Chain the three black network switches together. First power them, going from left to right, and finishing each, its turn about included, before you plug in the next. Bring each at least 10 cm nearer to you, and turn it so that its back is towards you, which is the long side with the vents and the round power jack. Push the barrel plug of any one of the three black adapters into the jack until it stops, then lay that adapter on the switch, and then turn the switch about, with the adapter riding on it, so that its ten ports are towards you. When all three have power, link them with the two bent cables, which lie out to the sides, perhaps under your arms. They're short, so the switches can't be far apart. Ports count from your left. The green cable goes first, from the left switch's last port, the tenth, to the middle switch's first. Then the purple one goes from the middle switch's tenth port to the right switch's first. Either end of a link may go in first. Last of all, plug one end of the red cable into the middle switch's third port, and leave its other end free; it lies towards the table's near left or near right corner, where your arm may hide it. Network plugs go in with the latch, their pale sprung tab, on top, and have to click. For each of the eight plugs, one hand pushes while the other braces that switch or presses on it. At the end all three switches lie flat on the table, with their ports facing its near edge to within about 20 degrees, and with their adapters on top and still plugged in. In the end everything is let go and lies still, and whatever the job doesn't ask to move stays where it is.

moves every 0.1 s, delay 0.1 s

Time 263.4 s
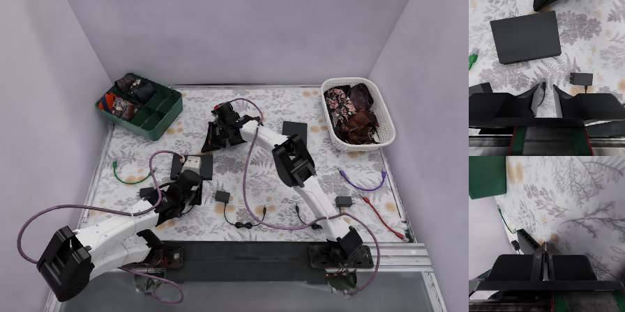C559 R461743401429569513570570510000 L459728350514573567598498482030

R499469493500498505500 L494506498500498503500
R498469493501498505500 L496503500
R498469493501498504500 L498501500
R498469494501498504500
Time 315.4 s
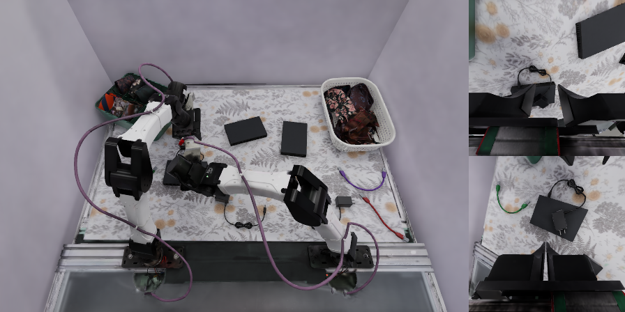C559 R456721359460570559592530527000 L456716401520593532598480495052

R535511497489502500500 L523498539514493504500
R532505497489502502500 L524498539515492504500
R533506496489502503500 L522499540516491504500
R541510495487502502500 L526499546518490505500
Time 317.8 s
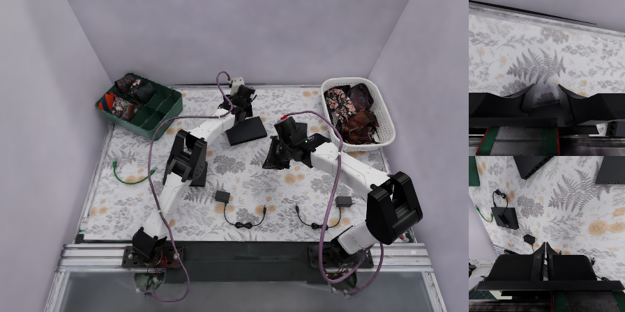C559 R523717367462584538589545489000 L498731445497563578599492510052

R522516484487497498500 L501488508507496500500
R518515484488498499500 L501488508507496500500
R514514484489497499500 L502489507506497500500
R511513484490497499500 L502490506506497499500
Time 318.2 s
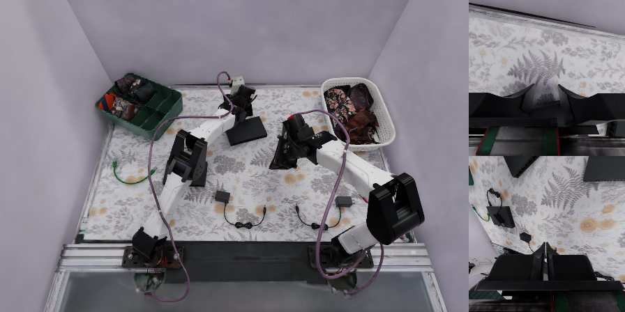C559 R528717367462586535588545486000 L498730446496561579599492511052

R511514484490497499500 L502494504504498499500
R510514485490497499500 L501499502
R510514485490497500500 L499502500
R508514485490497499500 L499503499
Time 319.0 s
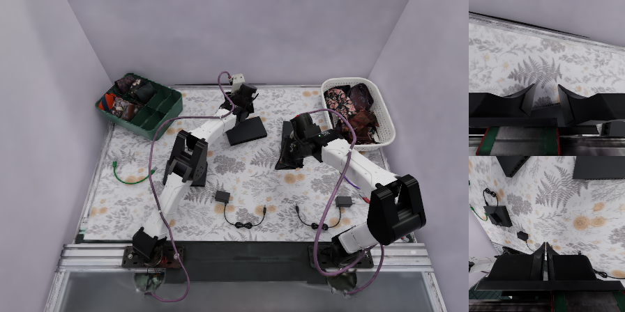C559 R533717367463587532589544484000 L499727447495557582599490513052

R500512486492497500500 L499504499
R500512488493498500500 L499503499
R501511490494499499500 L499503499
R501509494495499499500 L499502499
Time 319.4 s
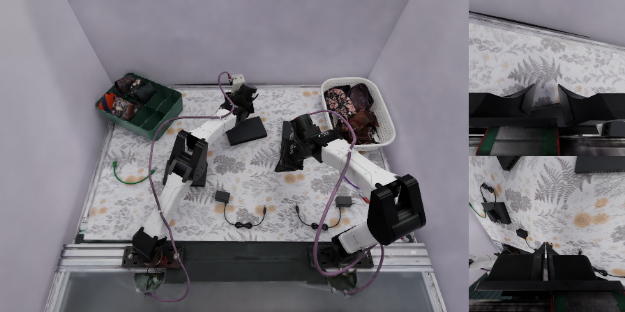C559 R532719364461588528589544484000 L499728447495557582599491513052

R501506498497500499500 L500502499
R500505500 L499502499
R500503502 L500502499
R500500502 L500502499
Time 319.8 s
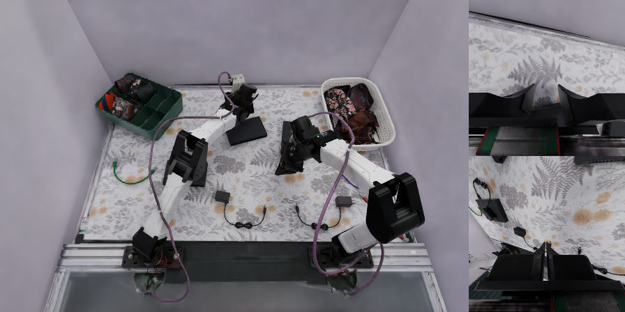C559 R533720363462589525589543484000 L499728447495557582599491513052

R500500502 L500502499
R500499502
R500499502
R500499502
R500499502
R500499502
R500499502
R500499502
R500499502
R500499502
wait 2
R500498513501502500500 L500494500
R501498524500503500500 L500490500
R502496538501505500500 L500481499
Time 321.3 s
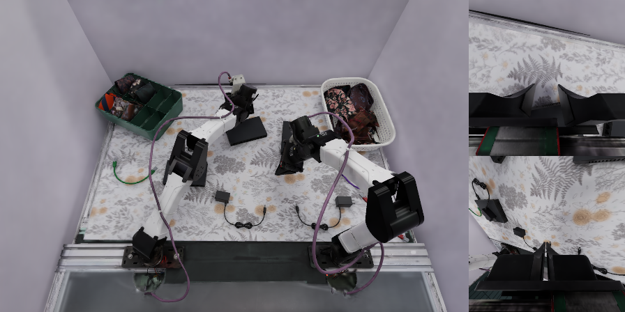C559 R533721364463590524589542482000 L499729447495559581599491513052

R502493546501506501500 L500471500
R502491544502506501500 L500466500
R502491543501506501500 L495468492497500495500
R503492542501506500500 L488474483493501492500
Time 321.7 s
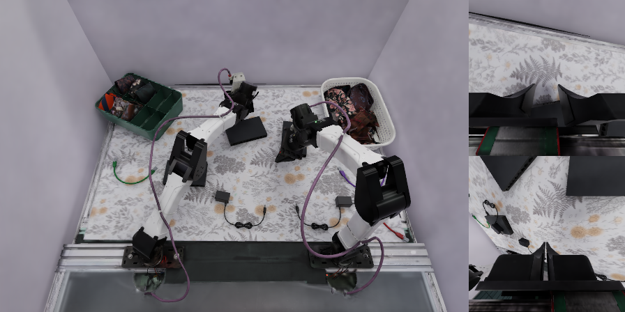C559 R534720379464589528587543476000 L498726446495560580599492513052

R502492540500506500500 L486473478490501489500
R504494540499506500500 L481465474490501487500
R504494540498507500500 L479455477492499484500
R505494538498507500500 L479457477493499484500
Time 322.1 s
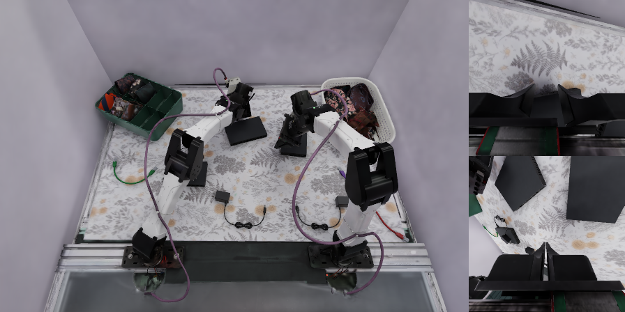C559 R535719393465588531585544472000 L494727438500572570598487513052

R505495538498508500500 L481461474492500484500
R506495538498508499500 L483467472490500485500
R505495537498508499500 L484471472489501486500
R504496524498506499500 L482471468487501484500
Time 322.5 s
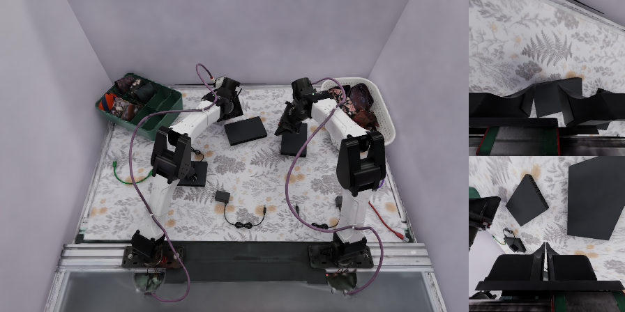C559 R536718407467588534583544466000 L488723431508579561596477517052

R504498508498504499500 L478471462485501483500
R502498496497502499500 L482472469489500486500
R501497496 L484470470490500486500
R501496497 L487471472491500487500
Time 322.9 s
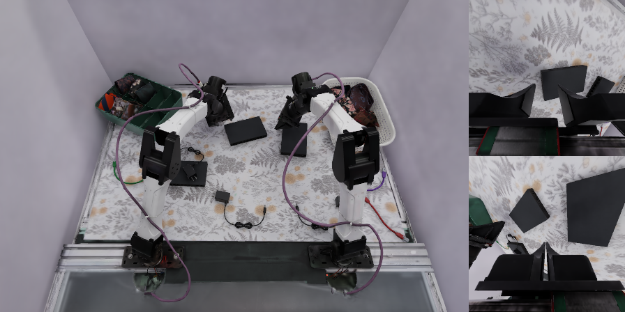C559 R537719410468589533582544463000 L481721424517585550592469522052

R501496498 L488475469490501487500
R500495499 L490476476493501490500
R500496500 L490475480494501491500
R499496500 L492476482496501492500
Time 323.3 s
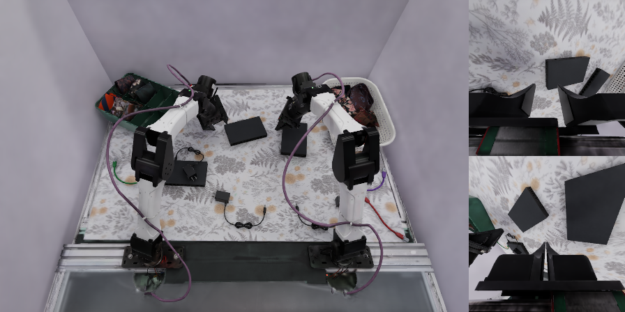C559 R537718409468589532582543462000 L478720417524588540589463526052

R499498500 L493477482496501492500
L492476483496500493500
L492475486498500494500
L493475487498500494500
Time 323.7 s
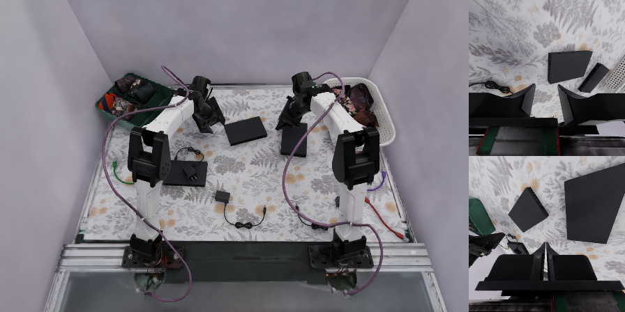C559 R537718409469589532582542462000 L476720413529590534588461529052

L493476487498500494500
L493476487498500494500
L494477489499500495500
L496478490501500496500
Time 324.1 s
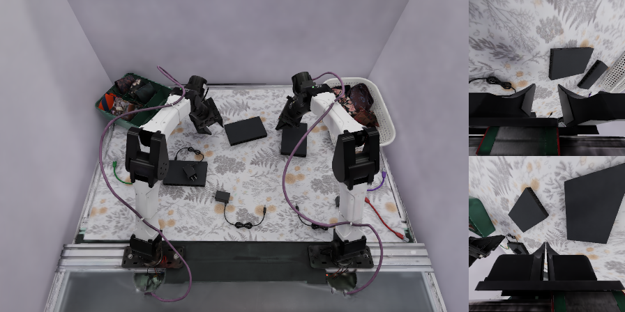C559 R537718409469589532582542462000 L475719411531590530586460531052

L497479492502500497500
L498479494502501497500
L499478497503500497500
L499478497503500497500
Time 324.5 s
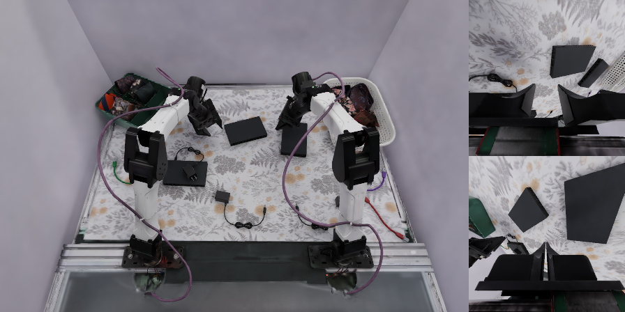C559 R537718409469589532582542462000 L475719410532590529586459531052

L498479498504500498500
L498484499503500498500
L498494499
L499505499
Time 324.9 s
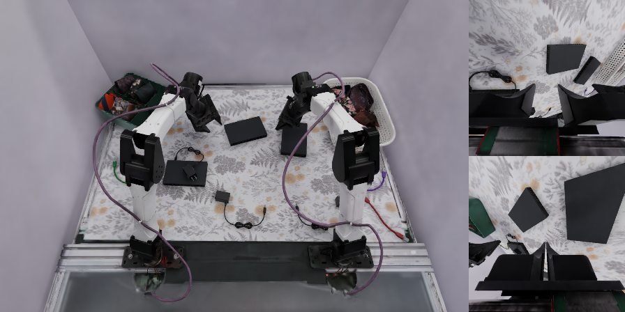C559 R537718409469589532582542462000 L474711410535587534585455529052

L500510499
L501509499
L501508500
L501508500
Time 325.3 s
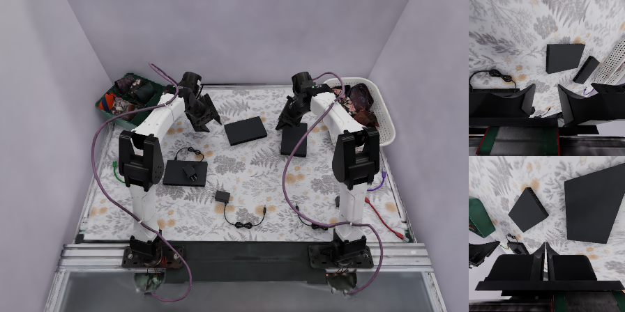C559 R537718409469589532582542462000 L474712409535588533585456529052

L500507500
L501507500
L500507500
L500506500
L500504500
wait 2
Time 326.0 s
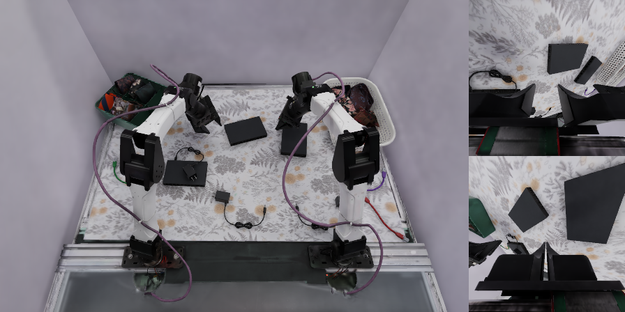C559 R537718409469589532582542462000 L474714409534588532585456530053

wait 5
L505500508504500503500
L510502515507500505500
L517505528513500509500
L524506539518500513500
L522500536518500511500
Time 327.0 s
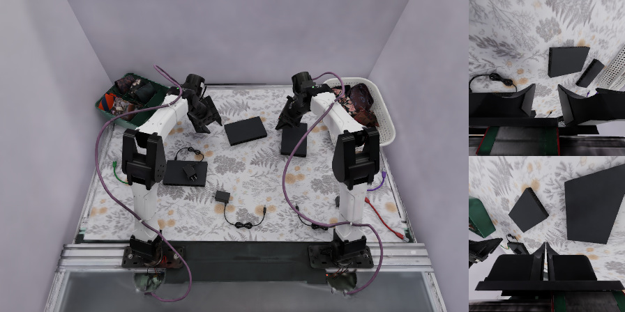C559 R537718409469589533582543462000 L477717413529589535587460528053

L522496540520499511500
L519493544522498512500
L514491541520498511500
L518494543521499512500
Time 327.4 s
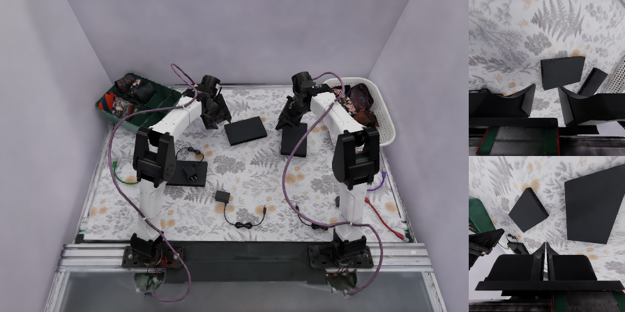C559 R537718409469589533582543462000 L483720422521585548591465522053

L521495543522499514500
L517492539520499512500
L519493542521499513500
L519493541522498514500
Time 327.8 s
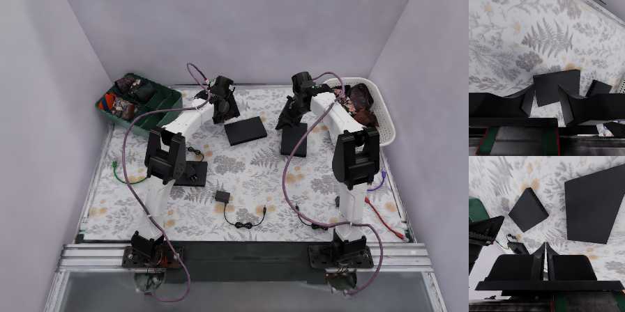C559 R537718409469589533582543462000 L489723429513580558595473516053

L514490538520497512500
L514492535519497512500
L513493531518498511500
L512491532518497510500
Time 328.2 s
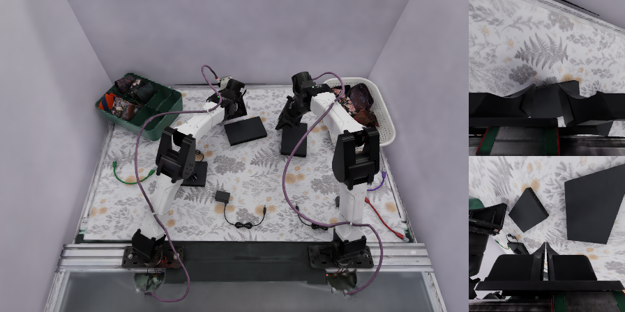C559 R537718409469589533582543462000 L494726438504573569597481513053

L511491528517498509500
L509492523514498507500
L507491519513498506500
L506489517511498504500
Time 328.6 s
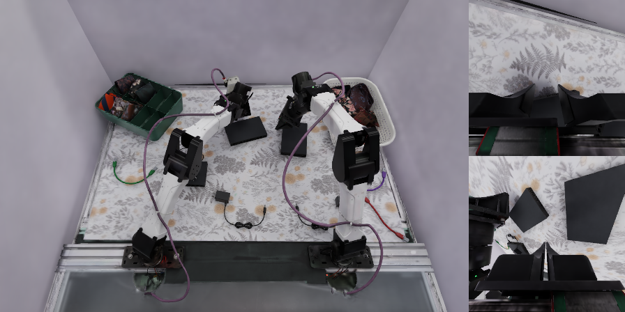C559 R537718409469589533582543462000 L497729442500567574598487512053

L506489515511498503500
L507490514510498503500
L508491513510498503500
L508493512509498503500
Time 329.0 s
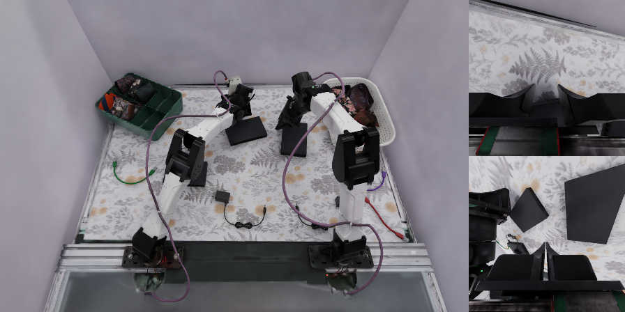C559 R537718409469589533582543462000 L497730445497563577599490512053

L507491510508498502500
L505487509507498501500
L504483508507498500500
L505481508507499500500
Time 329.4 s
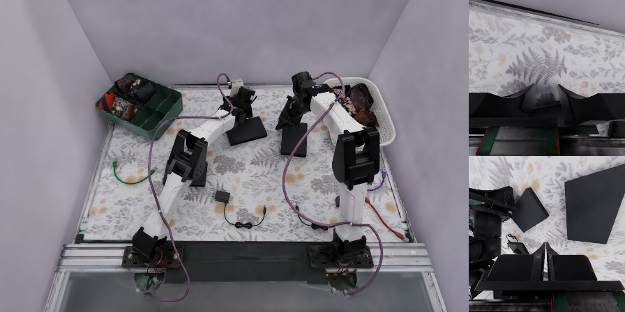C559 R537718409469589533582543462000 L498733445496563578599491512053

L504482508507499500500
L504483507506499500500
L504484506506499500500
L504487504504499500500
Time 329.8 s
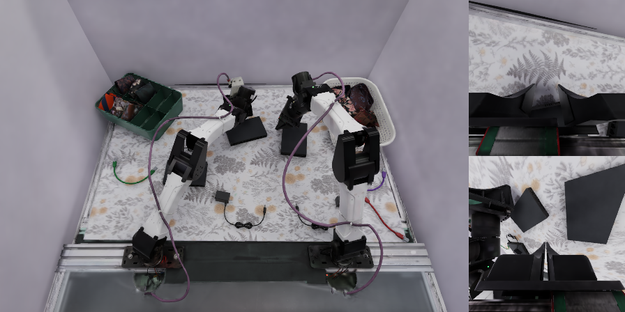C559 R537718409469589533582543462000 L498730447496560580599491512053

L503493502
L501497501
L498502500
L497507498
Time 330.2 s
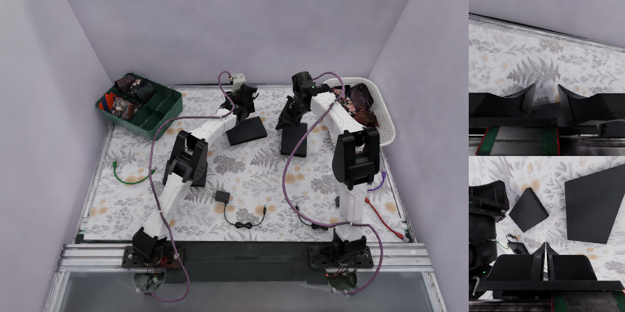C559 R537718409469589533582543462000 L500726448496556582599489512053

L497508498
L497508498
L497508498
L497507498
L498505498
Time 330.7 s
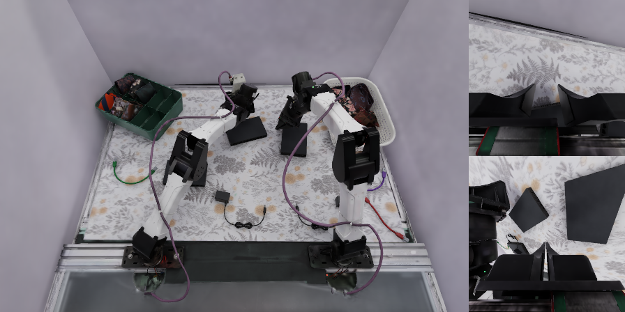C559 R537718409469589533582543462000 L499728447495557582599490512053

L498503499
L499502499
L499502499
L500502499
L501502499
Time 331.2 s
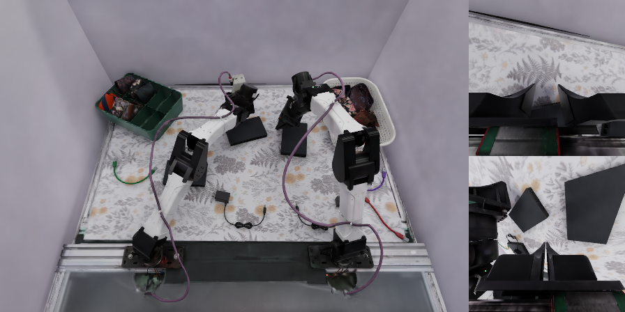C559 R537718409469589533582543462000 L499728447495558581599491513053

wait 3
L500506500
L501511500
L501514500
L502509502
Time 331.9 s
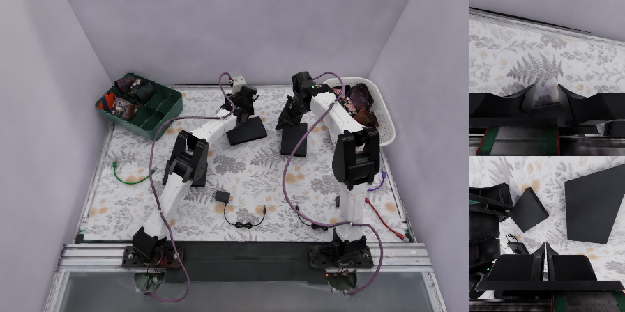C559 R537718409469589533582543462000 L499731446494560580599492513053

L503506503502500498500
L503505504503500498500
L504506504503500498500
L503507504503500498500
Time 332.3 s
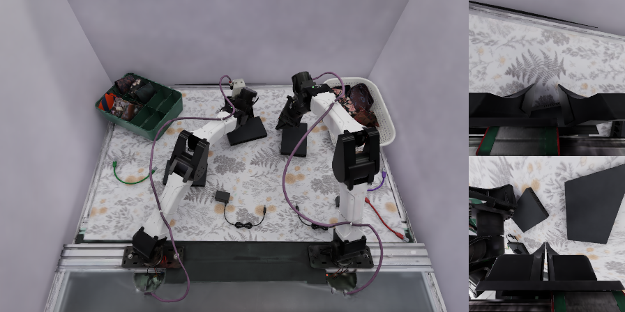C559 R537718409469589533582543462000 L498734446494560580599493513053

L503507505503500498500
L503504505503500498500
L503501505503500498500
L503500504
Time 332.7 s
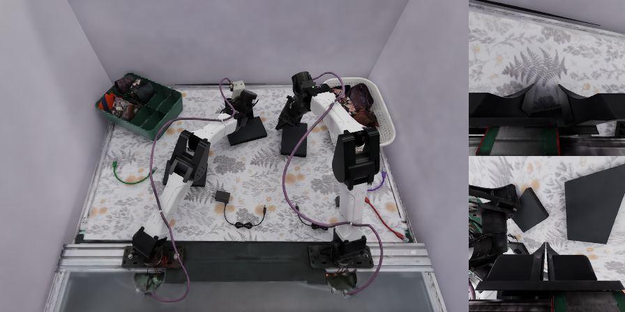C559 R537718409469589533582543462000 L499736446495559581599492513053

L502500503
L502500503
L502501503
L502501502
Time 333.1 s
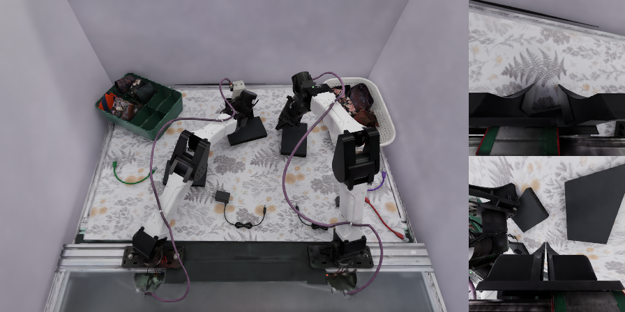C559 R537718409469589533582543462000 L499735447495558581599491513053

L502501501
L501501501
hold
hold
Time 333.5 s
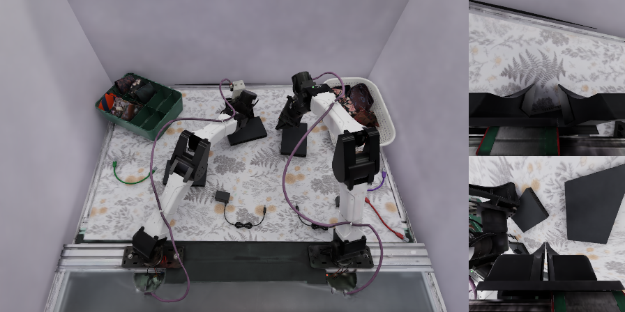C559 R537718409469589533582543462000 L499735447495557582599490512053

hold
L504501492
L507502485499501499500
L507505480498501500500
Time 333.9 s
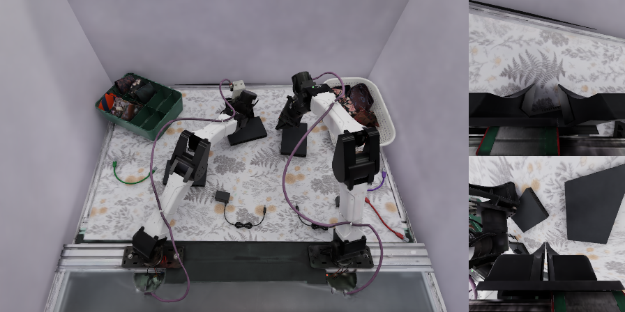C559 R537718409469589533582543462000 L499735447495556583599490513053

L508508475495502500500
L508515470490504502500
L509520466487505503500
L507525462485506504500
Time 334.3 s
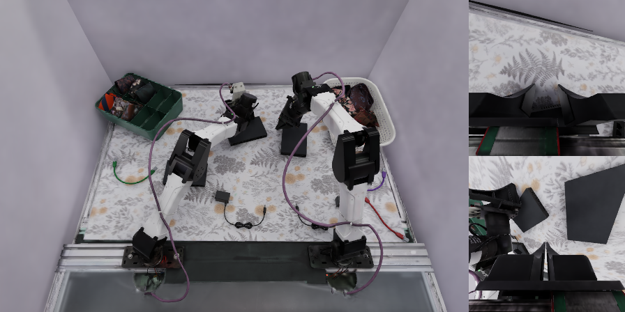C559 R537718409469589533582543462000 L500735445496554584599488513053

L506530458483506505500
L506532454481506505500
L505534451480506506500
L505534445478506505500
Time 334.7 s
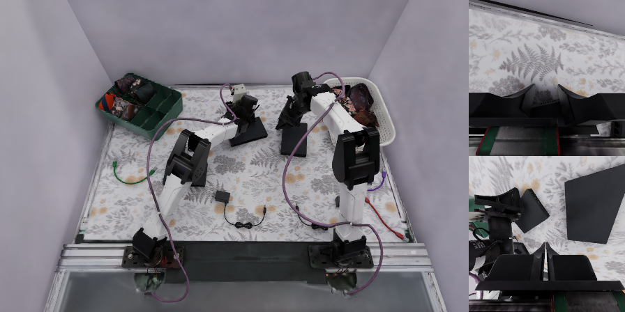C559 R537718409469589533582543462000 L501735442497556583599489511053

L504533438476507505500
L503533432473507505500
L502532427470507505500
L500531425468508505500
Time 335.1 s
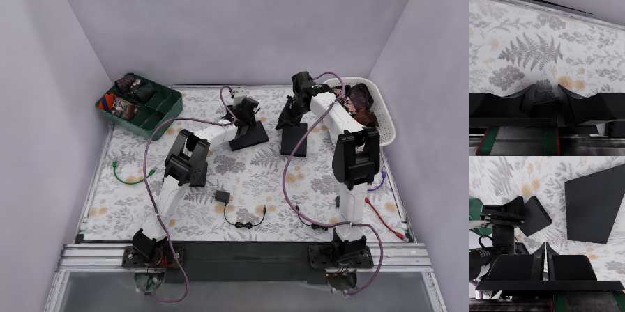C559 R537718409469589533582543462000 L502735434500562579599487510053

L499531434471507505500
L497530432470507505500
L496529430470506505500
L494528423467507506500
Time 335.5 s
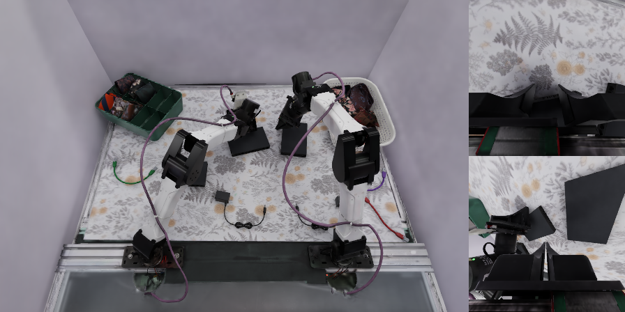C559 R537718409469589533582543462000 L503736427504570571599487508053

L494528430470506506500
L493527428471506507500
L492526426472506507500
L491526432474506507500
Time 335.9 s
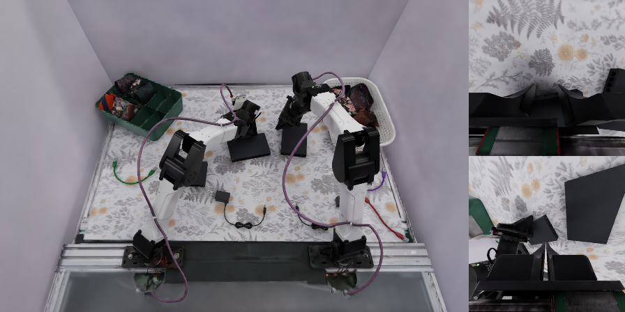C559 R537718409469589533582543462000 L503736418506577563599487507053

L492524431477506507500
L493522434481506506500
L490522429482507507500
L489522426483507509500
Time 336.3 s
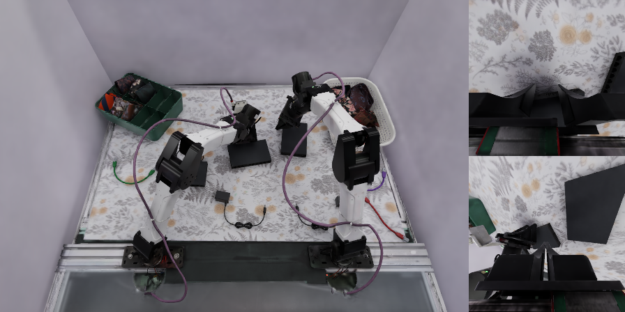C559 R537718409469589533582543462000 L503736409508581558599488504053

L490518445486506508500
L491515464488503507500
L491509484491501506500
L490505493493500505500
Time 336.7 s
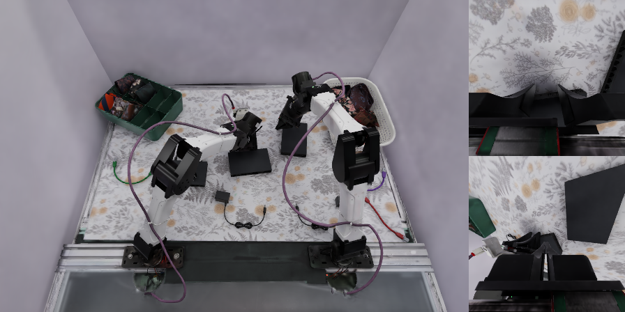C559 R537718409469589533582543462000 L503736403508582557599490501053

L490502499495500504500
L491500502496500504500
L493498505498500503500
L493496507
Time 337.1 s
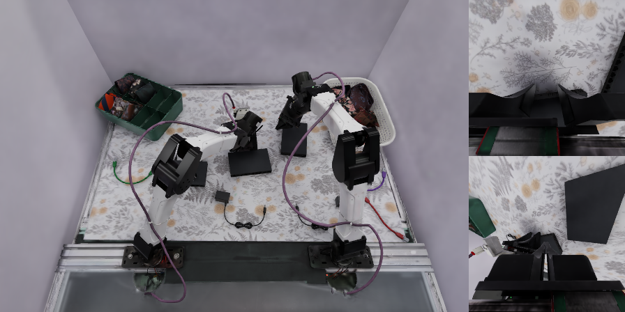C559 R537718409469589533582543462000 L503737403507583555600491501053

L492495509500499502500
L492495508
L493495503499499501500
L495496499
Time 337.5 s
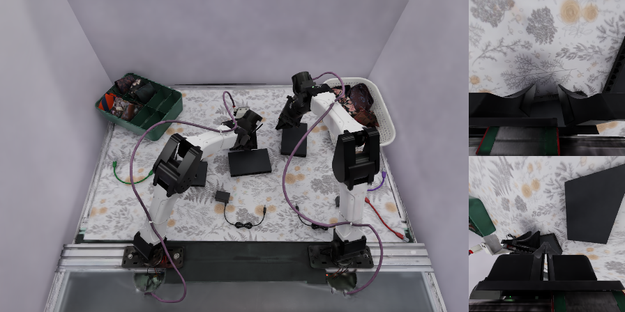C559 R537718409469589533582543462000 L503737404507583555600491501053

L495496496497500501500
L495496495497500501500
L495496495497500501500
L495496496497500501500
L495496496497500501500
L495496495497500501500
L495497496
L496496497
L496496498
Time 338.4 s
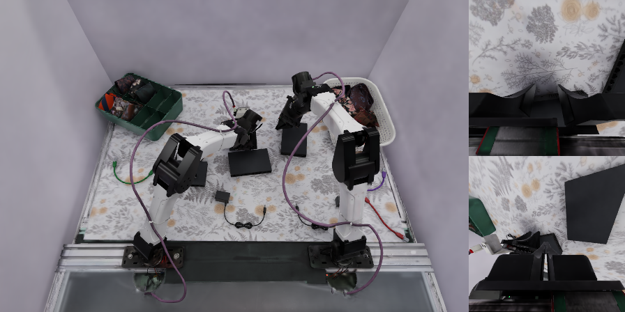C559 R537718409469589533582543462000 L502737403506584553600492501053

L497496499
L498496500
L498496501
L498496501
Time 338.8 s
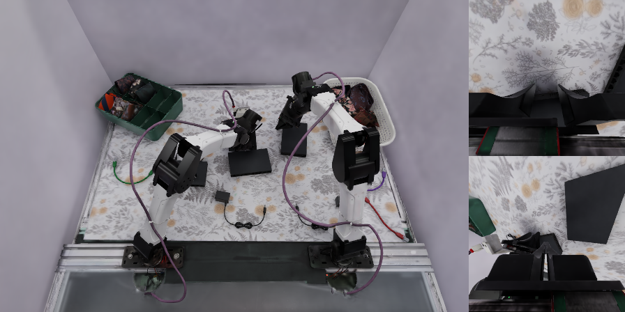C559 R537718409469589533582543462000 L502737402506585552600492501053

L498496501
L499496501
L500496501
L501496502
L501496502
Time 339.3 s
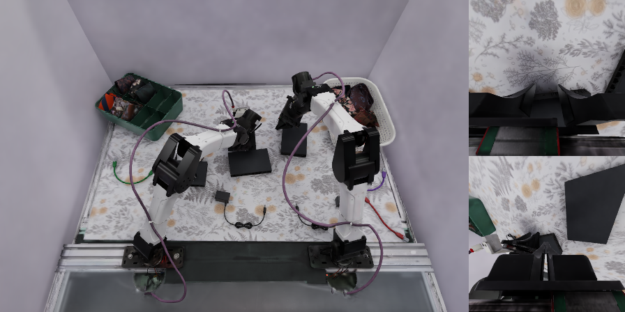C559 R537718409469589533582543462000 L501737402505585552600493501053

L501496502
L502497502
L502497502
L502497502
L502497502
L502497502
L502497502
L502497502
L502497502
L501498502
L501499501
L501499501
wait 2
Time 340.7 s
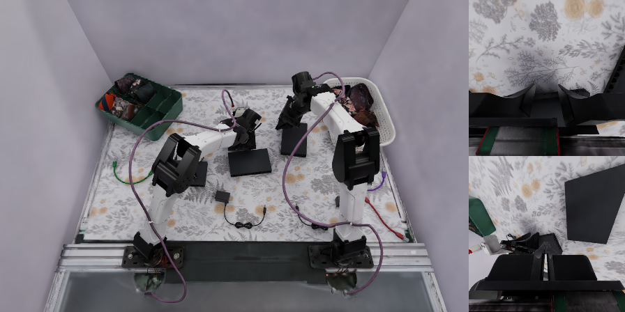C559 R537718409469589533582543462000 L501736403506585552600492501053

hold
hold
hold
hold
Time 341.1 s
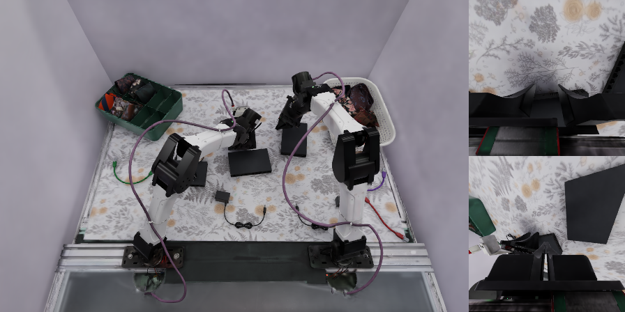C559 R537718409469589533582543462000 L502736403506585553600492502053

hold
R496503488502498500500 L498498501499500501460
R491507477504495501500 L497493504498500501460
R486509465507493501500 L496487506498500501460
R480505464510491502500 L496480508499500501486
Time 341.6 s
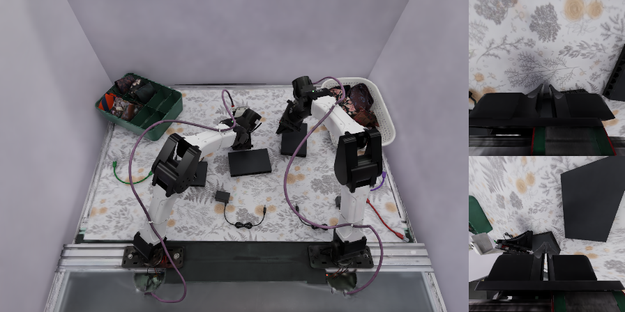C559 R537722402469590530583542462000 L502735403505585553600493502008

R475502468514489502500 L495478510499500500493
R480500482512492502500 L493485506
R482504483512492502500 L494485503497502501500
R483507481512492502500 L496484500497504501500
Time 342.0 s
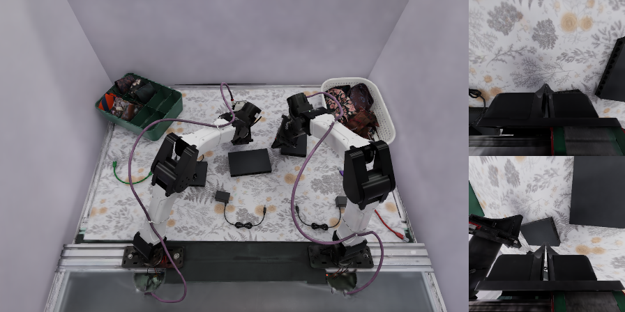C559 R531722391464586535585546473000 L501730405505584553600492502000

R482512470512491501500 L498480499496505501500
R484506477510492500500 L499483499497505500500
R483504481512492501500 L499487499495508501500
R484507482513493501500 L499493498494512501500
